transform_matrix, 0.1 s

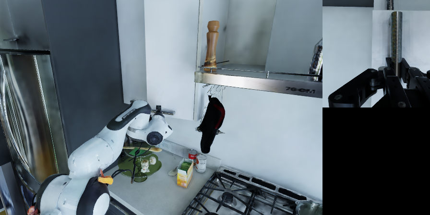R 780 314 533, 77 64 0, 1 0 100, 17. Camera 10 -413 912, 70 64 -32, 68 -73 0
matrix: -0.643 0.007 0.766 0.780 0.766 -0.002 0.643 0.314 0.006 1.000 -0.004 0.533; gripper: 0.017

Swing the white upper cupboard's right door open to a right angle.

matrix: -0.701 0.007 0.713 0.719 0.713 -0.001 0.701 0.275 0.006 1.000 -0.004 0.532; gripper: 0.000
